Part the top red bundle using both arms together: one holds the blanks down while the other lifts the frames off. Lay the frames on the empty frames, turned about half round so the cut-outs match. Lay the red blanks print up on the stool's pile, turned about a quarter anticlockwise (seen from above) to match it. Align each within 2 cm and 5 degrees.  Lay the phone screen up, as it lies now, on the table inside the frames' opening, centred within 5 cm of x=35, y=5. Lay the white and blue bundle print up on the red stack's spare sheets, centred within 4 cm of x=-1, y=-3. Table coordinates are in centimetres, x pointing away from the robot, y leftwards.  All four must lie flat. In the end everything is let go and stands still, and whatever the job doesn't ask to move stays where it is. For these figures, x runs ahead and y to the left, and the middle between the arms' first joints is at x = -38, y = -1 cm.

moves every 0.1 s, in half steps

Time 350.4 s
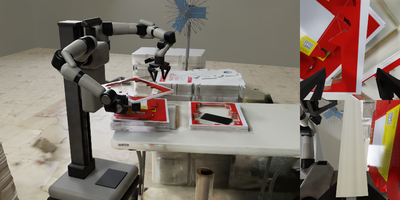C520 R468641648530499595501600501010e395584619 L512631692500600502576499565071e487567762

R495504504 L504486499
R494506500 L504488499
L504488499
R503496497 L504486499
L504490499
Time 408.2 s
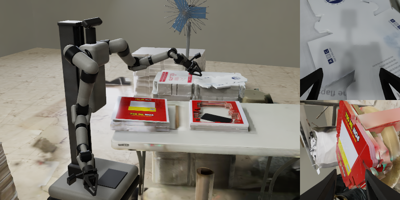C520 R433729565536537414484593534040e400669679 L590649792582557493487507401078e470633803

L503464445541506489491
L502460452541504489485e512502485
L500452449540506487491e514504480
L498452443537510486486
L494458438536512489491
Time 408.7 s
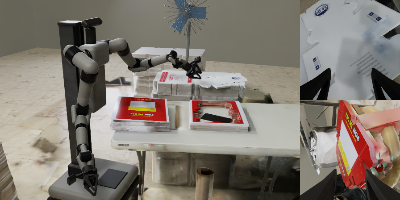C520 R433729565536537414484593534040e400669679 L587649778583555507480541411054e472633800

L494454449538508488485
L496446455539508485491e515490488
L496450455539508485486e514494486
L496464448536510489491
L496476444535510491495
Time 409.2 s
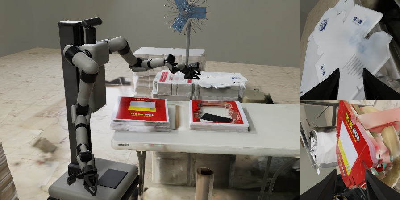C520 R433729565536537414484593534040e400669679 L583647766586547519477570432032e475631798

L502464459538506488500
L509460471538502488500e525484476
L511464472538500488500e525488469
L509484462534502494500
L506492459533504498500
